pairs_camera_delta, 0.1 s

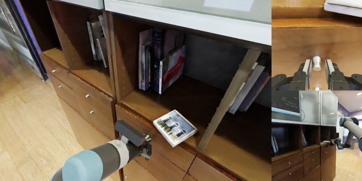R 33 183 548, 53 4 85, 77 41 -50, 20. Camera 430, 0 -77 -64

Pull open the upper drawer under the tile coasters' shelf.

position x=-2 y=+3 z=+3 rotation rx=+0.1 ry=-0.3 rz=+0.3
